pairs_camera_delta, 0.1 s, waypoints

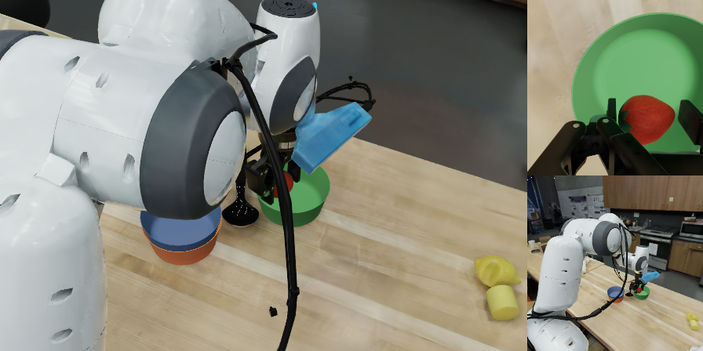R 28 19 1137, -1 68 73, -66 55 -51, 61. Camera 876, 0 -68 -73

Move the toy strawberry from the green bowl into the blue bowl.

position x=+1 y=+3 z=+3 rotation rx=-0.2 ry=+0.0 rz=-0.5 grip=+1
